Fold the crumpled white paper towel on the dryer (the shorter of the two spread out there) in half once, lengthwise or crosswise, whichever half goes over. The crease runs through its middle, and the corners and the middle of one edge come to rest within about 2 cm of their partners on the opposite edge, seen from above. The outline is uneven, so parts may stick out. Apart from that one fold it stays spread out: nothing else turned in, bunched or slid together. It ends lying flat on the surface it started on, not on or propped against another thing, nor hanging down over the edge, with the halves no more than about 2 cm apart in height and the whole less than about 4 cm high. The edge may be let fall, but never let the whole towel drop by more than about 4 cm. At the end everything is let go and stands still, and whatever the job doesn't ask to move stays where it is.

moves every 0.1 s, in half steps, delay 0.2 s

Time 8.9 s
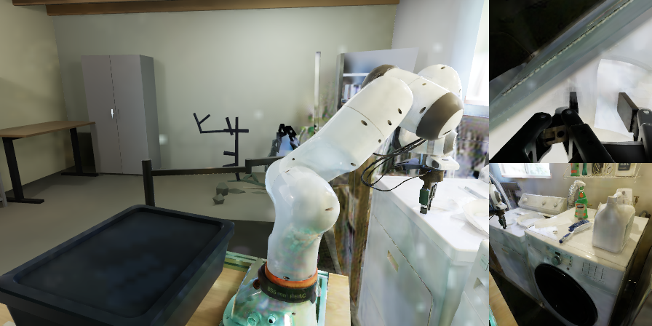C515 R664614503498600499569502573044e589509419

R496510503
R496510500
R493510497
R491508496
R491508496
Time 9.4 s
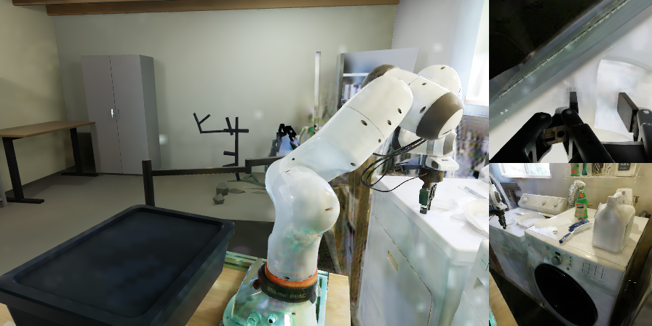C515 R665614504500600500569500573044e589508419

R491508496
R491508496
R491508496
R491508496
R491508496
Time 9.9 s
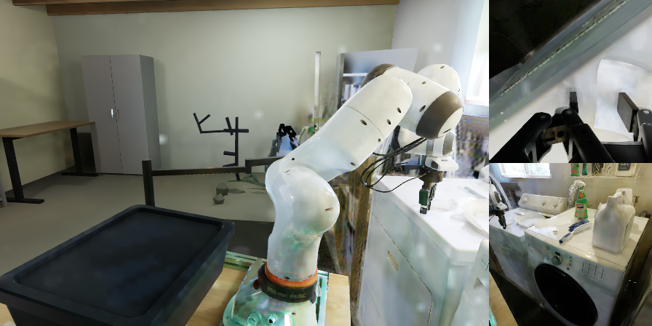C515 R665614504500600500569499573044e589508419

R491508496
R491508496
R491508496
R491508496
R491508496
R491508496
R491508496
R491508496
R491508496
R491508496
R491508496
R491508496
R491508496
R491508496
R491508496
R491508496
R491508496
R491508496
R491508496
R491508496
R491508496
R491508496
R491508496
R491508496
R491508496
R491508496
R491508496
R491508496
R491508496499500502460
R491508496499500502460
R492510494499500502460
R490512493498500504468
R489512490496500503479
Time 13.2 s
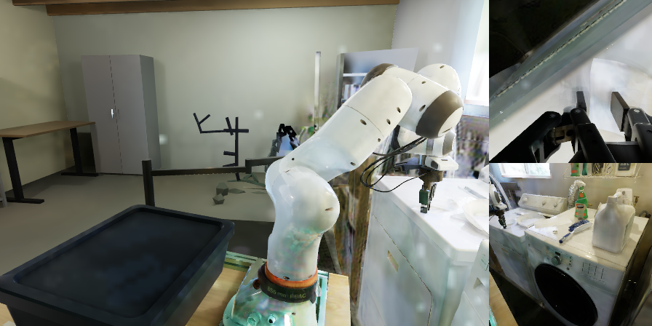C515 R665613505501600501569498573021e589508419

R493512492498502504488
R495512493498502504491
R495512493498500504491
R495512493498500504491
R495512493
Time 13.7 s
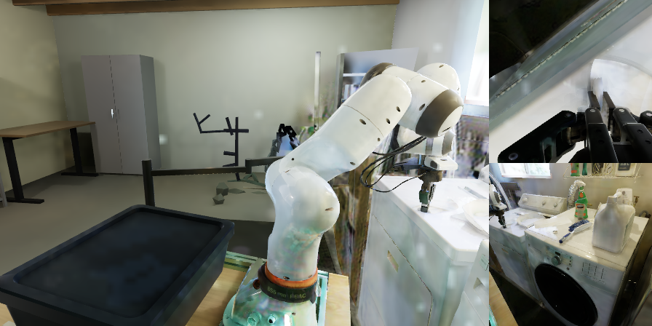C515 R665613504501600501569499573008e589507419

R495512493
R495512493
R495512493
R495512493
R495512493
R495512493
R495512493
R495512493
R495512493
R495512493
R495512493
R495512493
R495512493
R495512493
R495512493
R495512493
R495512493
R495492497500500504491
R496474500501500507491
R496452503505502509491
R497432505506502510491
R502406510508502511491
R505384512512502512491
R510372516514506513491
R513370520514508513491
R520376528512510512491
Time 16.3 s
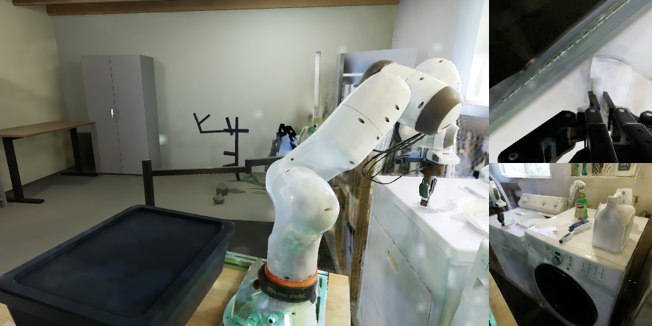C515 R664604506497600505572499569008e587506419

R525386536512512512491
R539406548510514512491
R551424560508516511491
R565452572508516506491
R573474578509516504491
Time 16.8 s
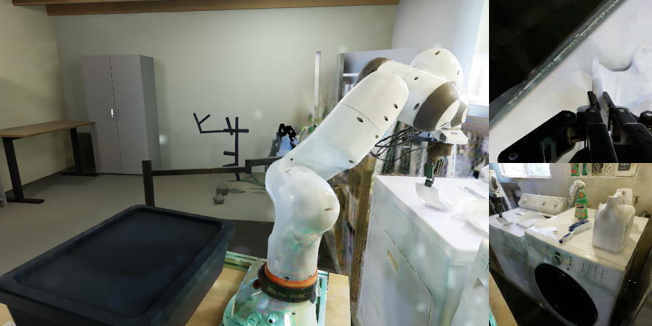C515 R668589509494599509577499564008e587506420

R581496575512514499491
R587508569512512493491
R587520560515510487491
R584528552517508484491
R581536548520508481491
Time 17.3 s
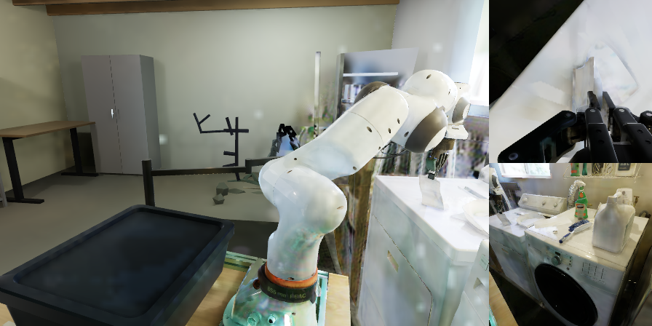C515 R678587522497599513582495558008e591519432

R579540543520508481491
R560522527515506487491
R557516525513506486491
R556508527512508484491
R555506529513508482491
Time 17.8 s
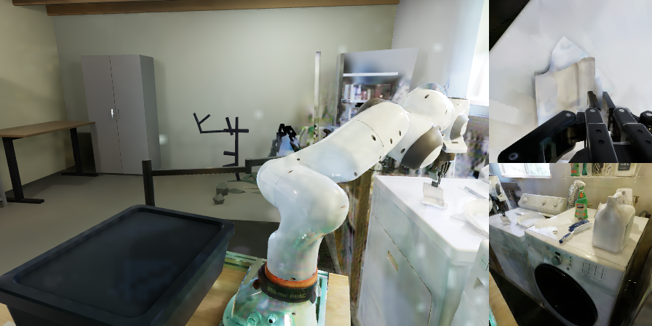C515 R689598530507597522582482554008e593529436

R544500519511506487491
R541498516508508488491
R541494511508508488491
R541490511506510487491
R539490512507508490491
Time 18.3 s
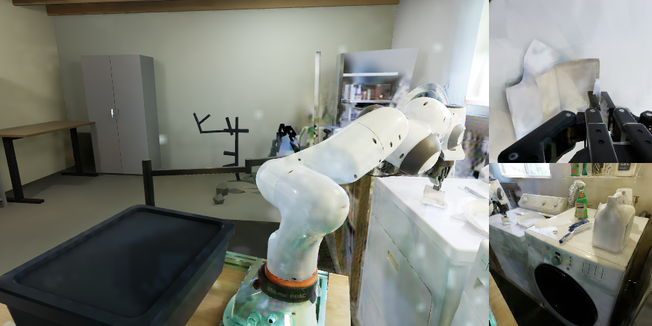C515 R694602535516595526581472551008e594533438

R538490509507508490491
R538490509507508490491
R539490508505508489491
R537490507504508491491
R531486504505506494491
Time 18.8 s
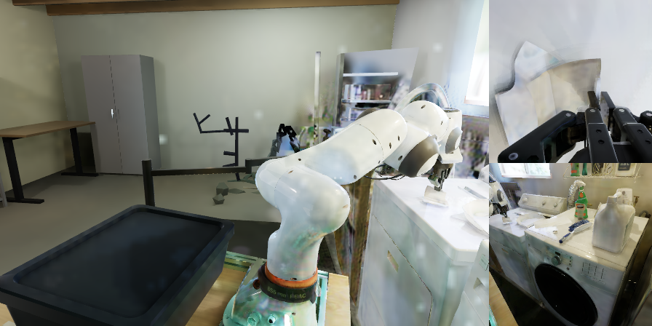C515 R697604537522594528581467548008e593535439

R528482502504506495491
R528480498504506495491
R527480495504506497491
R524480496504504497491
R524480496504504497491
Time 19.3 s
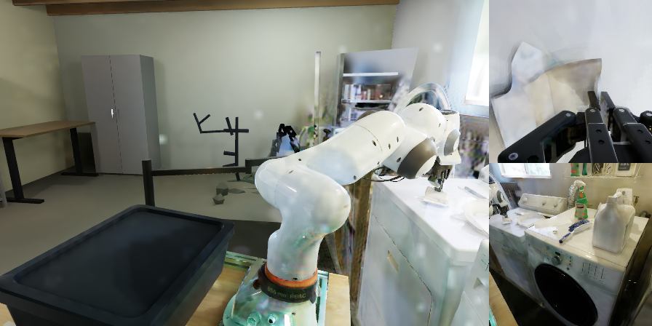C515 R698605538524593528581465547008e593537440

R520482496
R515486496
R508490497
R503494499
hold
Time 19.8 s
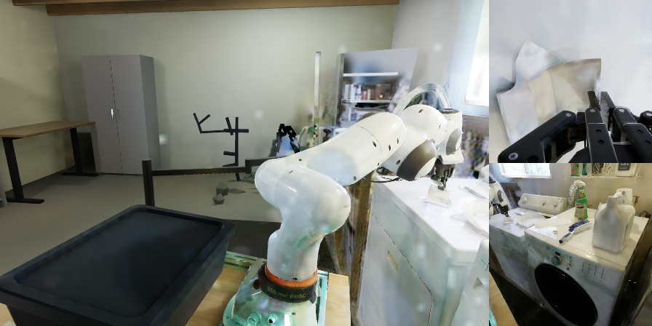C515 R701603538527592529581462545008e593538440

R496500500
R496500498
hold
hold
hold
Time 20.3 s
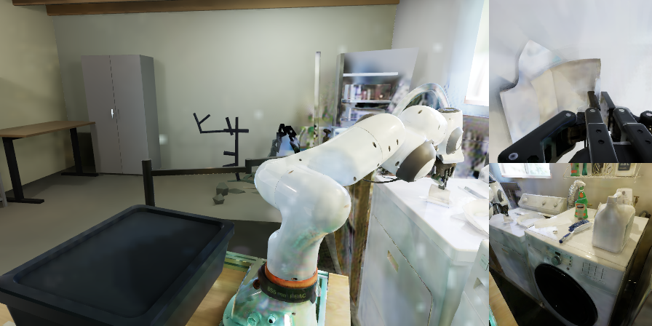C515 R701603538526592529581463545008e593539441

hold
R498500499500500500527
R498500499500500500527
R498500499500500500526
R498500499500500500517
R498500499500500500507
hold
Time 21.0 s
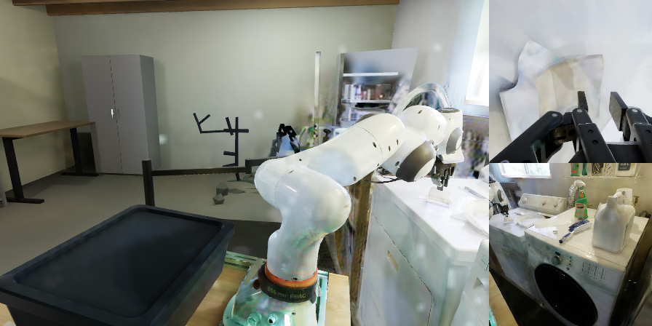C515 R701603538526592529581463545035e593539441

hold
hold
hold
hold
hold
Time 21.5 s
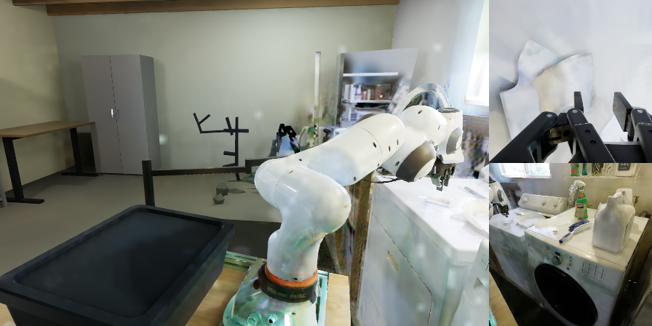C515 R701603538526592529581463545035e593539441

hold
R495466496499500502540
R491436491499500502540
R477406480496498509540
R458388468491498514539
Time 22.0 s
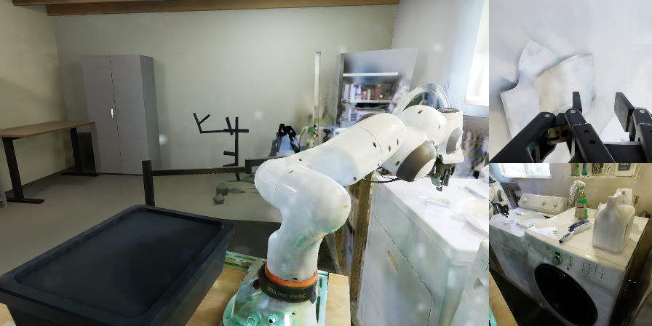C515 R701601538527592529581462545048e593536440

R440380458488496521529
R428378452486496524519
R442416463490496520510
R462454477496494513500
R480490490498494508500
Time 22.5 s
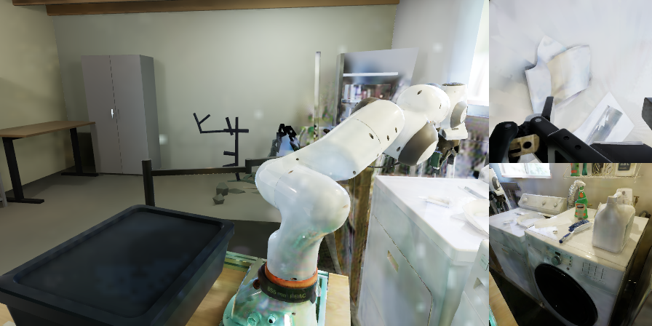C515 R695581532520595524584471546086e591527438

R488512497499494506500
R491516500501496507500
R493510501502496505500
R496504503
hold
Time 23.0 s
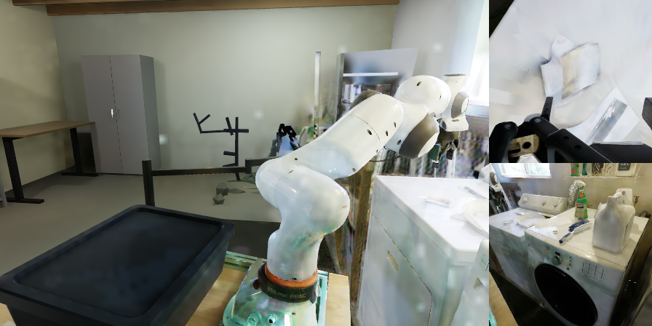C515 R691577530516596522584475547086e590523437

hold
hold
hold
hold
hold
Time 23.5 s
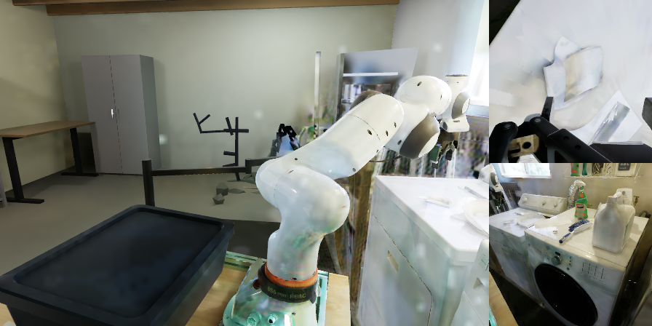C515 R691578530514596523584476548086e590523437

hold
R503498504
hold
hold
hold
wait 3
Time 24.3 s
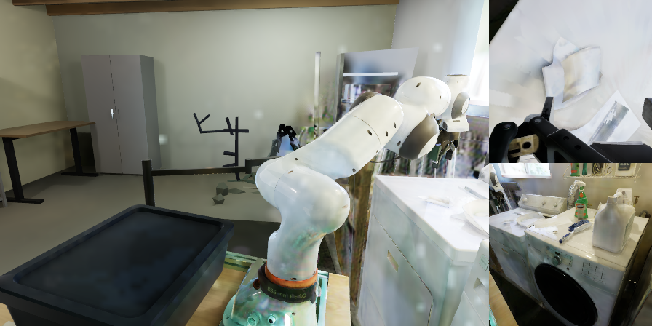C515 R691577530515596523584476548086e590524437

hold
hold
hold
hold
hold
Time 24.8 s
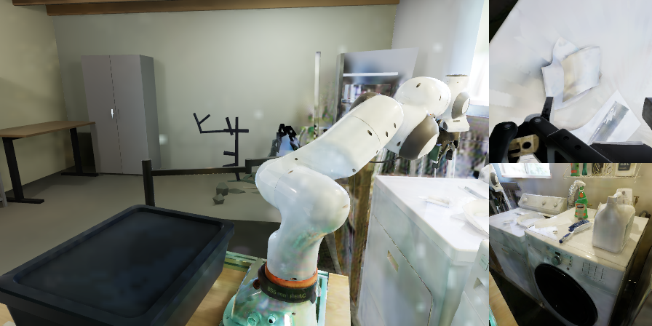C515 R691577530515596523584476548086e590524437

done
